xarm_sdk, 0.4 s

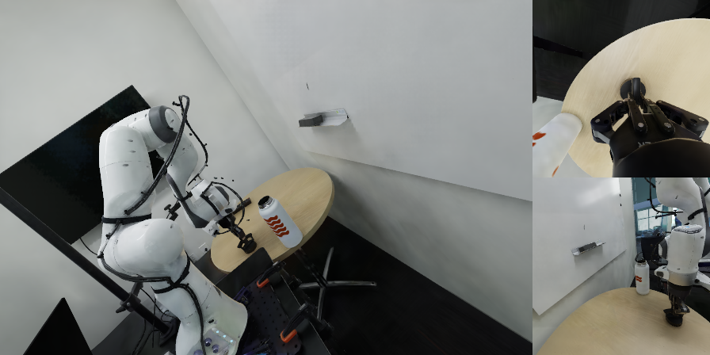R 147 470 57, 0 0 -100, -26 96 0, 17. Camera 251 -608 654, 13 92 -36, 78 -32 -54
arm.set_servo_cartesian([147.1, 470.1, 57.2, 179.8, -0.2, -164.7])
arm.set_gripper_position(166)

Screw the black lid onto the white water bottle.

arm.set_servo_cartesian([149.2, 468.7, 86.9, 179.7, -0.1, -163.5])
arm.set_gripper_position(0)
